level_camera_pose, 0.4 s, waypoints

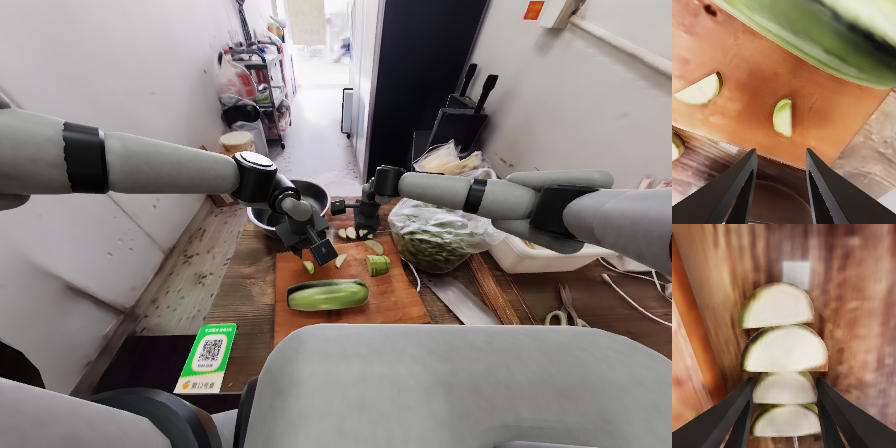R 76 486 445, -17 99 0, 1 0 100, 44. L -74 407 308, 0 100 0, -82 1 -57, 37. Base. Camera 500, 0 71 70, 100 0 0
R519621361483599500501500600044 L481602327500600500418501443037 B500500500

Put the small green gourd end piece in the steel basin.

R518618361485599500503501600039 L482607327500600500419500442038
